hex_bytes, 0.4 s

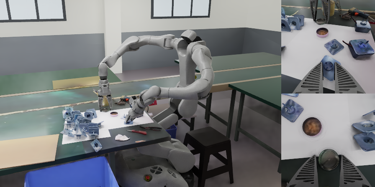R -281 809 1854, 4 99 -15, -97 0 -25, 76. L -84 806 1640, -37 75 55, 84 1 55, 36. Camera 827, 0 34 94, 100 0 0

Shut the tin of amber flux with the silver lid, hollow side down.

8127FE80080080C80186780A7FE7FA804805807AE5
